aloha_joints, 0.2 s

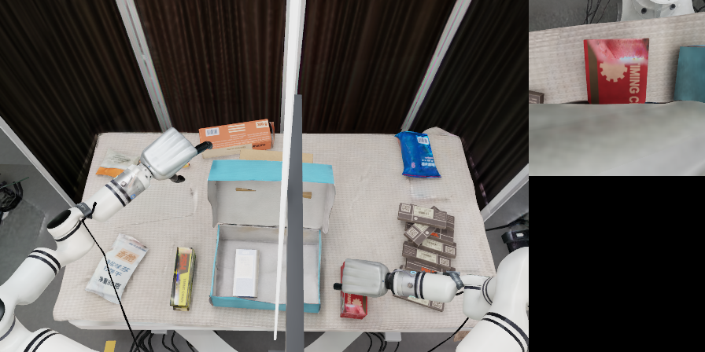R joints 47 -66 -12 -84 -128 56 -13, 290 -192 68, -8 1 -100, 9 100 0, 54, tips -20 85 127, -34 129 144, -31 76 88, -43 78 70, -59 76 60. L joints -24 -69 -60 -81 -26 -32 144, 500 203 310, 27 -41 -87, 58 -65 49, 87, tips 2 72 139, 15 145 149, 19 75 87, 34 77 76, 49 78 63. Camera -33 17 1200, 49 2 -87, 3 -100 -1
[-0.421, -1.204, -1.053, -1.410, -0.459, -0.556, 2.515, 0.84, 0.002, 0.072, 0.139, 0.015, 0.145, 0.149, 0.019, 0.075, 0.087, 0.034, 0.077, 0.076, 0.049, 0.078, 0.063, 0.824, -1.153, -0.213, -1.462, -2.235, 0.974, -0.228, 0.51, -0.020, 0.085, 0.127, -0.034, 0.129, 0.144, -0.031, 0.076, 0.088, -0.043, 0.078, 0.070, -0.059, 0.076, 0.060]

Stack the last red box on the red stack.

[-0.419, -1.162, -1.057, -1.454, -0.460, -0.539, 2.500, 0.86, 0.002, 0.072, 0.139, 0.015, 0.144, 0.149, 0.019, 0.075, 0.087, 0.034, 0.077, 0.076, 0.049, 0.078, 0.063, 0.824, -1.153, -0.212, -1.461, -2.235, 0.974, -0.228, 0.68, -0.020, 0.085, 0.127, -0.034, 0.129, 0.145, -0.031, 0.076, 0.088, -0.043, 0.078, 0.070, -0.059, 0.076, 0.060]
